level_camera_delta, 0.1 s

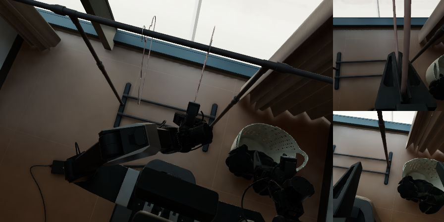R 352 827 49, 9 57 82, 99 0 -11, 92. L 98 891 226, 24 58 78, 96 -2 -28, 5. Camera 1821, 0 97 24, 100 0 0

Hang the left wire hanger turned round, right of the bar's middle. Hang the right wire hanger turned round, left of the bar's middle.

R500500500500500500501 L499509497500500501495
